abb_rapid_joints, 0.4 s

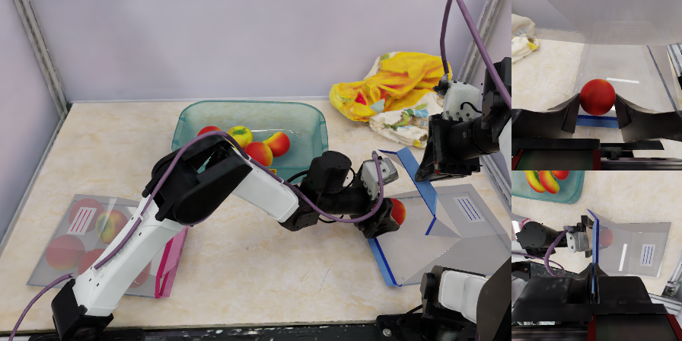R joints -17 51 60 -66 -25 -11, 194 -294 218, 58 27 -76, 11 -96 -26, 5. L joints -62 140 87 38 18 5, 252 -284 47, 15 -96 -23, -99 -15 0, 68. Camera -332 30 750, 72 -4 -69, -6 -100 0
T_ROB_R: MoveAbsJ [-16.5,50.7,60.4,-66.4,-25.3,-10.8], vmax, fine, tool0;
T_ROB_R: g_MoveTo 5.0;
T_ROB_L: MoveAbsJ [-61.9,139.6,87.2,37.8,18.2,5.2], vmax, fine, tool0;
T_ROB_L: g_MoveTo 68.0;

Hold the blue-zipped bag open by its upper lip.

T_ROB_R: MoveAbsJ [-16.1,50.7,60.3,-64.9,-24.9,-11.0], vmax, fine, tool0;
T_ROB_R: g_MoveTo 0.0;
T_ROB_L: MoveAbsJ [-62.6,139.5,87.5,38.5,18.2,4.6], vmax, fine, tool0;
T_ROB_L: g_MoveTo 28.0;
